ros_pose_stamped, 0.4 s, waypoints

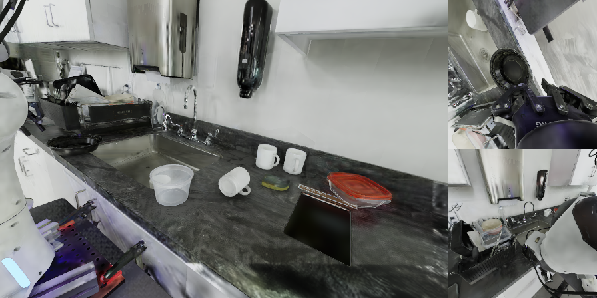R 480 -189 88, -20 -33 -92, 47 79 -39, 40. Camera -461 -2 336, 48 -80 -35, -84 -54 10
pose: {position: {x: 0.4798, y: -0.1888, z: 0.0875}, orientation: {x: -0.258, y: -0.946, z: 0.190, w: 0.056}}
gripper: {position: 0.0404}

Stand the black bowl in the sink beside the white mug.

pose: {position: {x: 0.4657, y: -0.2187, z: 0.0330}, orientation: {x: -0.260, y: -0.943, z: 0.200, w: 0.059}}
gripper: {position: 0.0402}
